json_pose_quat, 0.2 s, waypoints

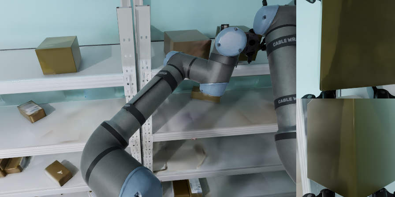R 617 -421 439, 63 20 -75, 77 2 64, 48. L 608 -279 440, 91 -25 -32, -34 -1 -94, 47. Camera -181 -5 696, 83 4 -55, 3 -100 -2
{"right": {"position": [0.617, -0.421, 0.439], "rotation": [0.176, 0.629, 0.693, 0.304], "gripper": 0.048}, "left": {"position": [0.608, -0.279, 0.440], "rotation": [0.332, -0.525, 0.621, -0.478], "gripper": 0.047}}

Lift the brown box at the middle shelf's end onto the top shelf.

{"right": {"position": [0.640, -0.423, 0.439], "rotation": [0.173, 0.619, 0.701, 0.310], "gripper": 0.047}, "left": {"position": [0.627, -0.289, 0.438], "rotation": [0.335, -0.529, 0.617, -0.476], "gripper": 0.046}}
